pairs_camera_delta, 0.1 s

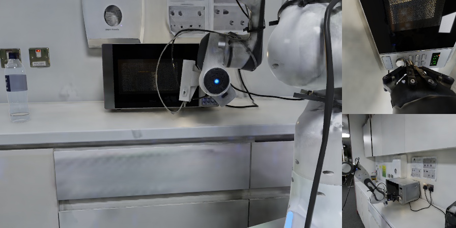R 144 -125 1190, 6 -11 99, 11 -99 -11, 0. Camera 214, -1 -98 -18

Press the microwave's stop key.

position x=+0 y=-2 z=-1 rotation rx=+0.2 ry=+0.0 rz=-0.1 grip=-1
